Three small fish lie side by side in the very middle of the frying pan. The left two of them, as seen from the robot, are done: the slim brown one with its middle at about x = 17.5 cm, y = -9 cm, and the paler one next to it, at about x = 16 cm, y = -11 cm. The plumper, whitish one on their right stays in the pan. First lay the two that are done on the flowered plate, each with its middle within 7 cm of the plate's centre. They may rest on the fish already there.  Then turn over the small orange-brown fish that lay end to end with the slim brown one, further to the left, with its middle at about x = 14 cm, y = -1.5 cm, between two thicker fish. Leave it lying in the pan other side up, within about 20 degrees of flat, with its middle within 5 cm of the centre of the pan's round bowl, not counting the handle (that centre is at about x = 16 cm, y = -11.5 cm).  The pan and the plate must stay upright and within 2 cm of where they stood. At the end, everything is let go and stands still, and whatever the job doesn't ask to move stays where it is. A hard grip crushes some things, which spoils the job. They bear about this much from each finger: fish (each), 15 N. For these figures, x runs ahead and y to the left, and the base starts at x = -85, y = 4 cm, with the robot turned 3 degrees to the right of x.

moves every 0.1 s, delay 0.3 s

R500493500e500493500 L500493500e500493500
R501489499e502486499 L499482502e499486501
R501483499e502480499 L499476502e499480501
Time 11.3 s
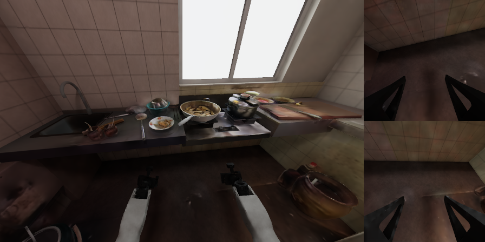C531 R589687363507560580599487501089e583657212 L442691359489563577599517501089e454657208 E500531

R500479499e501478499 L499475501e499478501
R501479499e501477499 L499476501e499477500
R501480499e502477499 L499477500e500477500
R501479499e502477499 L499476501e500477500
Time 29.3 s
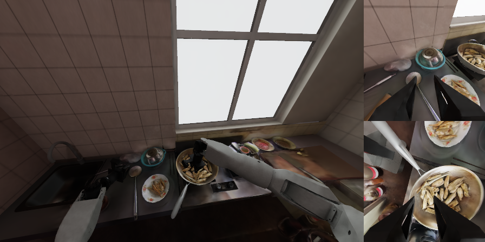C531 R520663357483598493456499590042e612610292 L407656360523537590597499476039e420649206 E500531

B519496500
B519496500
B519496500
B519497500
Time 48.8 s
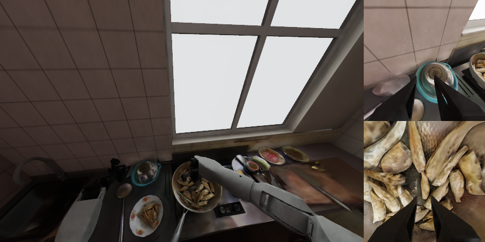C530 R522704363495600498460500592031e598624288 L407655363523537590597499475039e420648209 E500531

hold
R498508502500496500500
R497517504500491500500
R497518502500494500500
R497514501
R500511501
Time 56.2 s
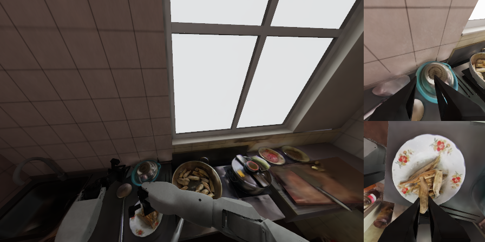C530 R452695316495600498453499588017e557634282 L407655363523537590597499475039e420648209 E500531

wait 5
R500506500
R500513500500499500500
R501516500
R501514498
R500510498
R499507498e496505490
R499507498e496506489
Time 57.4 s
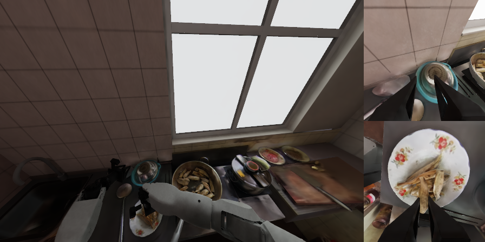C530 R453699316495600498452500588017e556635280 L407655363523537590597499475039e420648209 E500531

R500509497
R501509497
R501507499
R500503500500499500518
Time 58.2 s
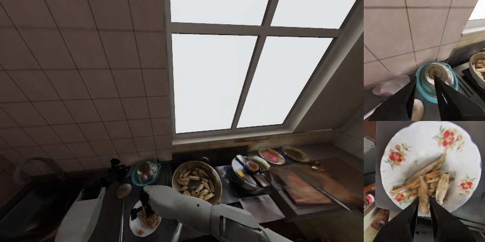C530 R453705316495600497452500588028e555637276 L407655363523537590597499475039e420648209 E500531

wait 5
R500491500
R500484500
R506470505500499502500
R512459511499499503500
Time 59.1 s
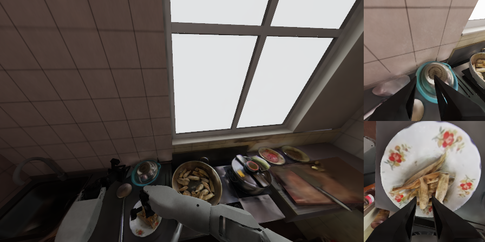C530 R452705316495600497452500588034e555637277 L407655363523537590597499475039e420648209 E500531

R527458521498499504500
R536461530499500504500
R539473529499499503495
R536483524499499502495
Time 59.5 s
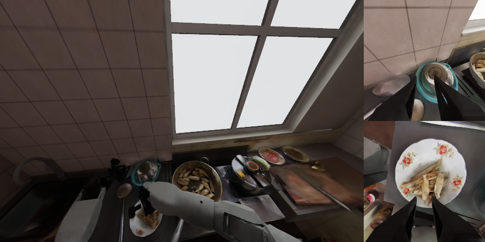C530 R453693316491599494450500587034e559635280 L407655363523537590597499475039e420648209 E500531

R531488520499499502495
R531491519498499503500
R532494521498499503500
R532496521499500502500
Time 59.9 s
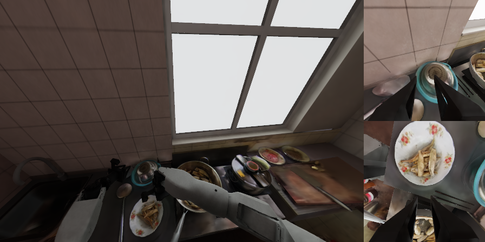C530 R467683327486599493450499587028e572632284 L407655363523537590597499475039e420648209 E500531

R534501522499500502500e527489506
R533504521498499503500e526488506
R534503525
R533509525499500502500
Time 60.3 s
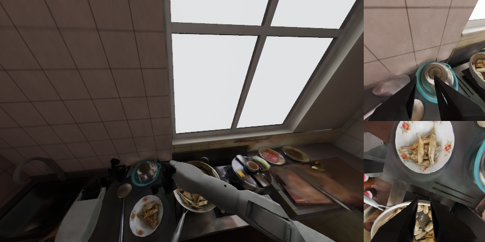C530 R478682334482598489448500586027e581631285 L407655363523537590597499475039e420648209 E500531

R530513521498499503500
R529516519498500502500
R525521515498500502500
R519520511
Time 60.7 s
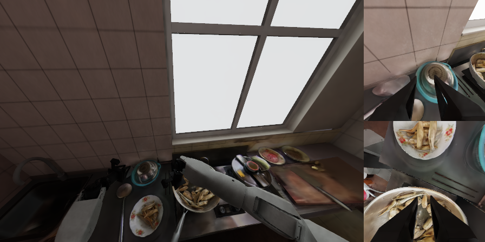C530 R489685343478597487447499585027e589629286 L407655363523537590597499475039e420648209 E500531

R515517508499500502500
R511513506
R507506504
R504506502
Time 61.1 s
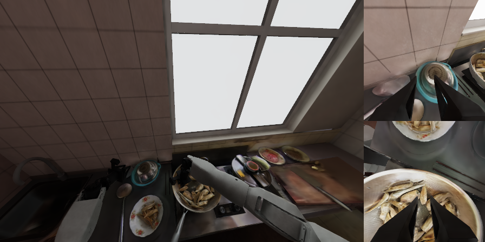C530 R497693348475596485446499584027e591629285 L407655363523537590597499475039e420648209 E500531

R501507501499499501500
R501508500
R501508500
R498506500
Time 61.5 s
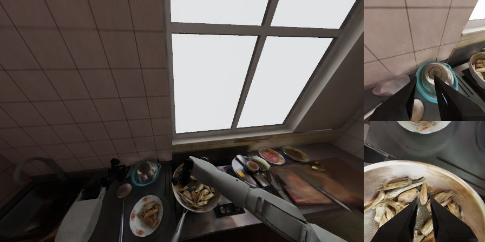C530 R500697350474595484446499584027e592630284 L407655363523537590597499475039e420648209 E500531

R498505500
R500505500
R500504500
R500502499
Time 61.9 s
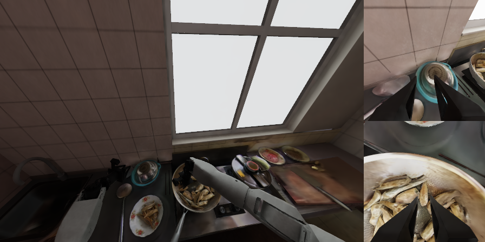C530 R501700350473595483446500584027e591630284 L407655363523537590597499475039e420648209 E500531

hold
hold
hold
hold
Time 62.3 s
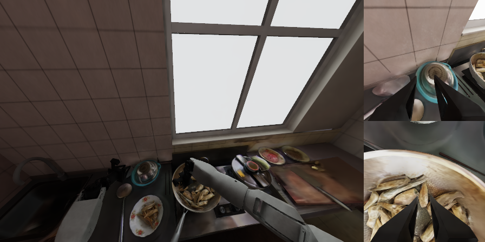C530 R501702350473595483446500584027e590631283 L407655363523537590597499475039e420648209 E500531

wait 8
R497506500500502501500
R494514499500503501500
R494517496
R495515495
R496511498
R497508499
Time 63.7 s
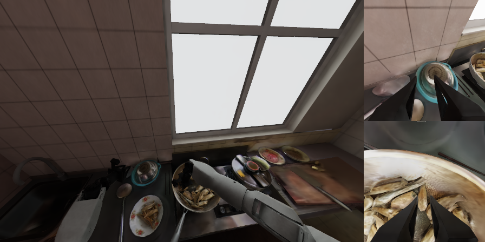C530 R499705350472595484448499585027e589632283 L407655363523537590597499475039e420648209 E500531

R499505499
R500502499
R500501499499500500495
R500501500499500500495
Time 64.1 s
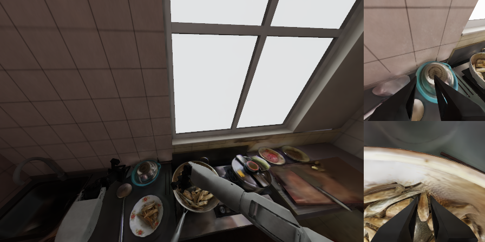C530 R498710349472595484448499585027e586633282 L407655363523537590597499475039e420648209 E500531

R501501499499500500495
R501501498500501500495
R502501498499501500495
R502501497499500500495
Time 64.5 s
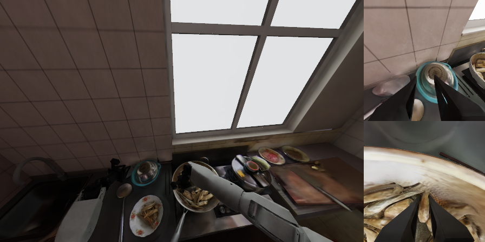C530 R497710350471594484448499585022e585633282 L407655363523537590597499475039e420648209 E500531

R501501498499500500495
R501500498499500500495
R501500498500500500495
R501500498500500499508
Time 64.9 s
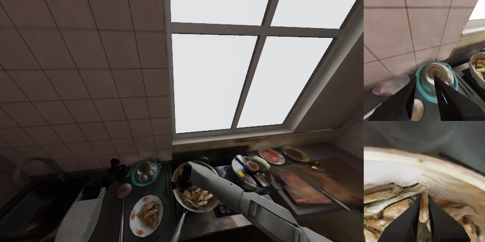C530 R497710350471594485448498586017e585633282 L407655363523537590597499475039e420648209 E500531

R500500498
R500495499 L515500496502504498500
R503490500 L530502491504509496500
R503490500 L527504490503508496500
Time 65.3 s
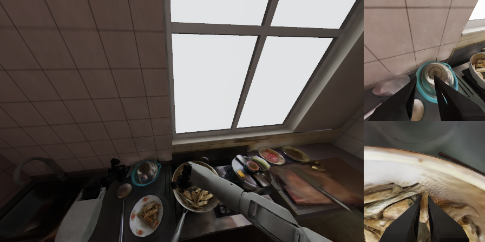C530 R497710350471594485448498586015e585633282 L407655363523537590597499475039e420648208 E500531

R503483505 L527506489503508496500
R505476509501501501500 L532502489505510495500
R505477510 L525501491504507496500
R508469512499502508500 L527504491504507496500
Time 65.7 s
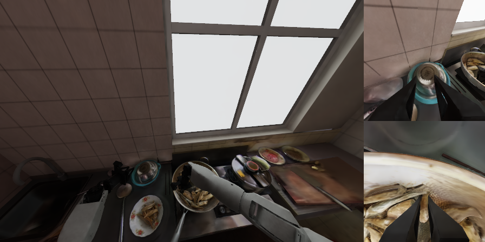C530 R497709348472594483448500585015e587633281 L415657360533533588594497466039e421649206 E500531

R509460512496503514500 L532503489505510495500
R511467511497503511500 L527502491503508496500
R513470509497502510500 L526503491503507496500
R511465505495502513500 L531502490505509495500
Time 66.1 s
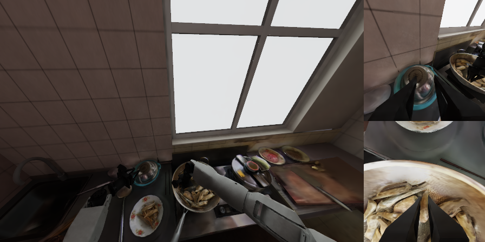C530 R499701348465591479448500586015e591632281 L427657357546524586589495454039e423649203 E500531

R508469506497502511500 L525503491504508496500
R509468508498502511500 L526505491503508496500
R510462508496503513500 L529503490505509495500
R510468508497503510500 L524502492504507496500
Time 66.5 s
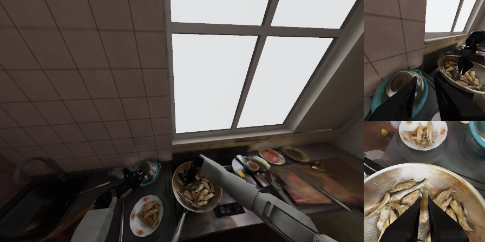C530 R503690349450582473451499587015e597632279 L439658353558515580582493443039e425650202 E500531

R510472508497502510500 L527503491503508495500
R508468505495502514500 L531502490504510495500
R507473506497503511500 L523501493504507496500
R506477506497503511500 L526501493504507496500
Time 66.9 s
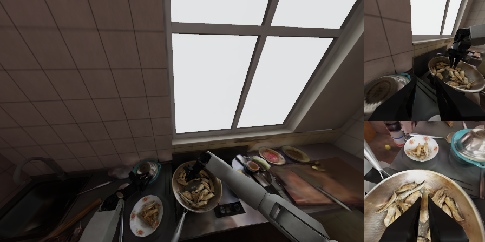C530 R507679350437572470454497589015e602632277 L450659349568507573574492433039e427651201 E500531

R505474506495502514500 L531500491505509495500
R504479506497502511500 L525501494504508496500
R503483507497503510500e505496500 L526501496504508495500
R502480506495503514500e504497499 L530501496505509495500
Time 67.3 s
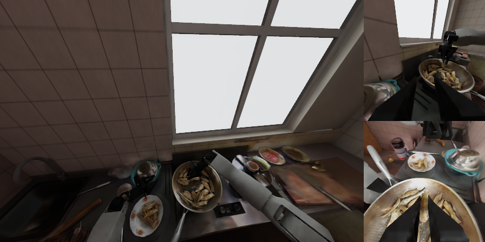C530 R508670350425557466456496590015e604633275 L461661345576499565565492424039e430652202 E500531

R503484507497503510500 L523500498504507496500
R504486508497504510500 L526501499504507496500
R501483506495503514500 L530502501505508495500
R501487505496502510500 L523501502503506497500
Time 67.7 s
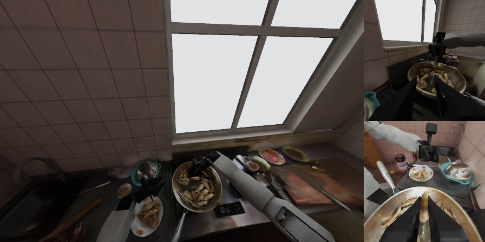C530 R509665350416540464459496591015e604634273 L473662342584491554554493416039e433653206 E500531

R498488504496502511500e499498501 L525500506503505496500
R498482505495503515500e498499501 L529502508504507496500
R501487507497503509500 L523503508503505497500
R502487508497503510500 L525499511504505497500
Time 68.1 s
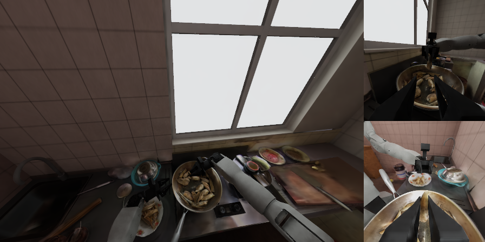C530 R511662350410524464463497593015e603635271 L483664342588484545545495411039e437654211 E500531

R500484506496503513500 L526500510504507496500
R498487506496503511500 L522502509502506497500
R498489503496501510500e498498502 L519495510502502498500
R499486505496502511500e499496504 L517494507
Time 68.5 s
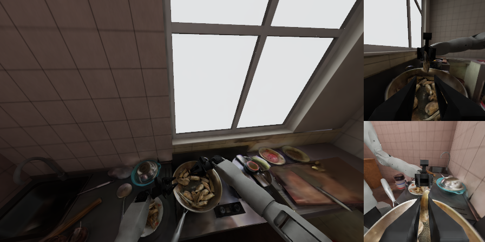C530 R511658351406506466466498594015e602637270 L493666344591478536537498407039e442655218 E500531

R501486507497502509500 L516496506501501499500
R502486509499502506500 L512497504
R501490508501502503500 L510498503
R499492505 L508496503
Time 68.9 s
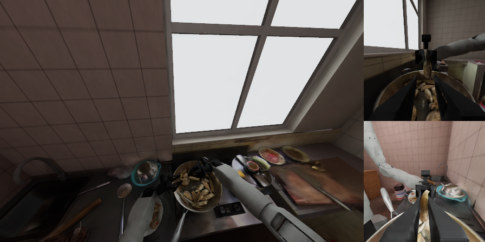C530 R509656349406489467467501594015e600638269 L500666348591475532533499406039e445656224 E500531

R499491505e508491507 L508495503
R500491506e510490508 L508495504
R502491508 L509496503
R504490509 L509496503
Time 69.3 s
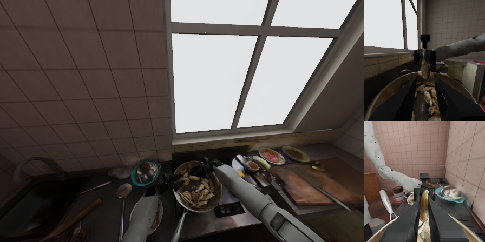C530 R510655350406485468468501595015e600638269 L504666348591474531532499405039e447656226 E500531

R500496502 L506496502
L503497501
R499500498e506494503 L501498501
R500498500e506494503 L501498501
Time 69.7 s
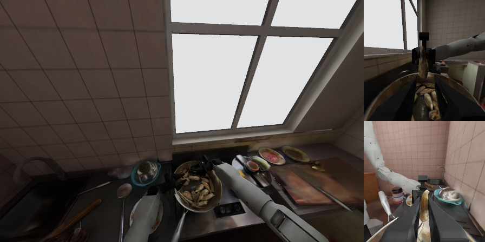C530 R510653352406485469469499595015e601637271 L506665349591474531532499405039e449656226 E500531

R502497502 L501498501
R501495503 L501498501
R499498500 L501498501
L501498501
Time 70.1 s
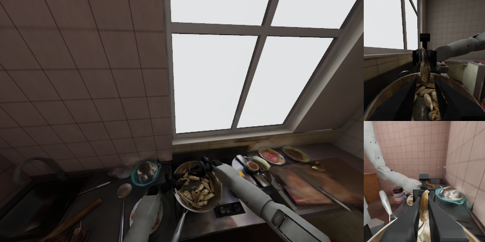C530 R510654351406485468468500595015e602636271 L507665349591474531532499405039e449656227 E500531

hold
hold
hold
hold
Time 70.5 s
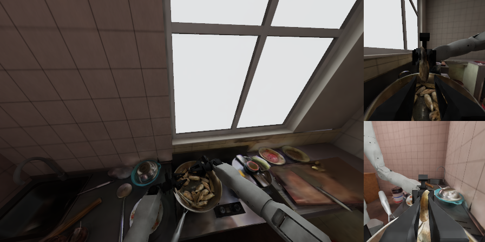C530 R510654351406485469469499595015e602636271 L507665350591474531532499405039e449656227 E500531

L505497502
L510496504
L512495505
L509495505
L504497503
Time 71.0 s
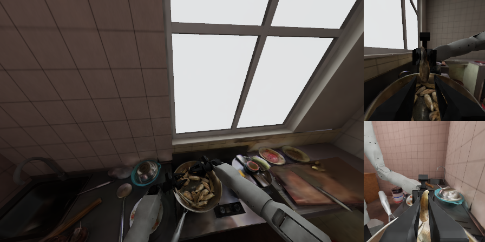C530 R510654351406485469468499595015e602636272 L508665350591475532532499405039e450656227 E500531

L503498502
L505498502
L507497503
L507496503
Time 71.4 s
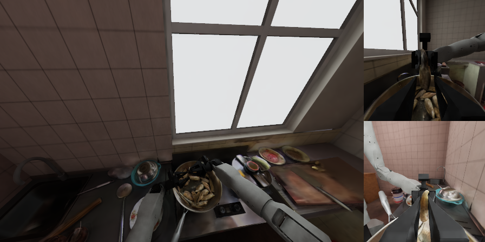C530 R510654351406485469468499595015e602636272 L511663352591474531532500405039e451656229 E500531

L505497502
L502499501500500500495
L500499500500500500495
L499499500500500500495
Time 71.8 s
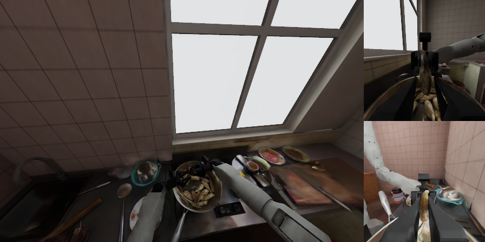C530 R510654351406485469468499595015e602636272 L514663353591474531532500405039e453656229 E500531

L499499500500500500495
L499499500500500500495
L499499500500500500495
L499499500500500500495
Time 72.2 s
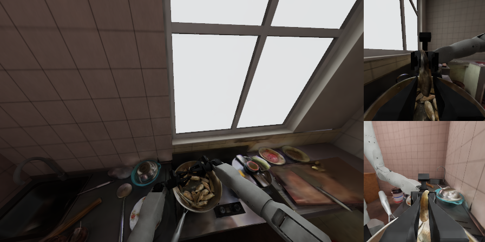C530 R510654351406485469468499595015e602636272 L514663353591474531532499405033e453656230 E500531

L500499500500500500495
L500499500500500500495
L500498500500500500495
L500498500500500500495
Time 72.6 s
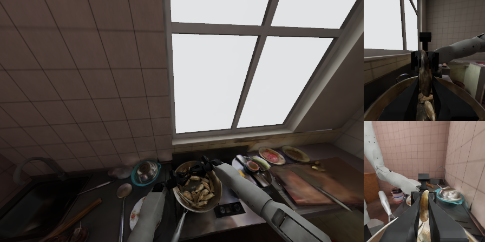C530 R510654351406485469468499595015e603636272 L514663353591474531532499405025e453656230 E500531

L500499500500500500495
L500498500500500500495
L500498500500500500495
L500499500500500500508
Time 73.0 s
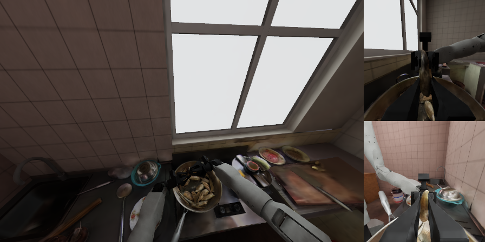C530 R510654351406485469468499595015e603636272 L514663353591474532532499405021e453656230 E500531

hold
hold
hold
hold
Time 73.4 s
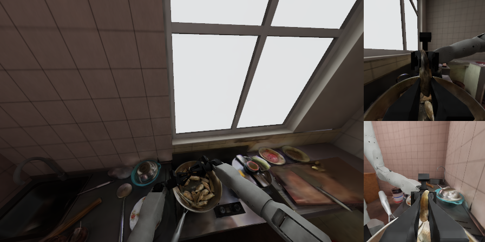C530 R510654351406485469468499595015e603636272 L514663353591474532532499405019e453656230 E500531

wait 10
R500498500500500500521
R500498500500500500521
R500499500500500500512 L500498500
L500497500
L500497500
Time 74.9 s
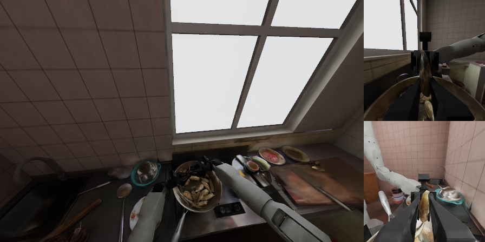C530 R510654351406485469468499595029e603636272 L514663353591474532532499405019e453656230 E500531

L500498500
hold
R511500504 L500498500
R521501507
R531499510 L500500501498500506500
R538496513 L500502502495500513500
R530496510 L499500500497500511500
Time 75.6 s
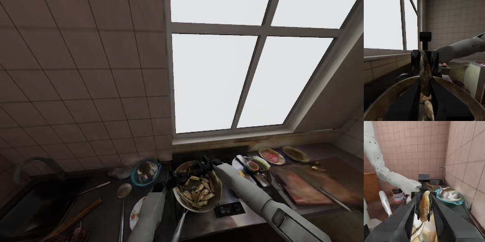C530 R511654352406485468468499595035e603635272 L514663353591474532532499405020e452656230 E500531

R528494508e519486505 L497500501497499511500
R531491505e522484504 L499502502495499513500
R529492505 L499502500496500511500
R533489508 L499501501497499511500
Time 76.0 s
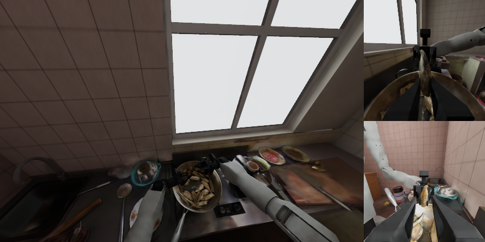C530 R524653356406485469469499595035e607632273 L515664354594489533533498405020e449656229 E500531

R534490505 L501505502496499513500
R528492503 L501503501497500511500
R530492504e518486502 L500503503496499511500
R534490504e520483503 L502505504495499514500
